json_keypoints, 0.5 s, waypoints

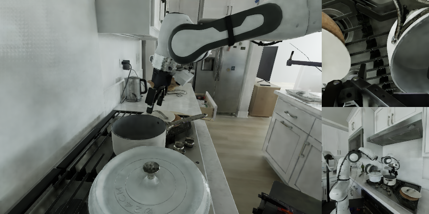R 634 153 184, 20 7 -98, -34 94 0, 87. Camera 214 589 425, 62 -70 -36, -74 -67 4
{"arm": {"points": [609.8, 144.3, 301.5, 651.4, 102.3, 184.3, 615.7, 202.7, 184.1]}}

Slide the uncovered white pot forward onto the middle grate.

{"arm": {"points": [600.7, 140.0, 342.9, 642.3, 97.9, 225.6, 606.3, 198.7, 225.5]}}
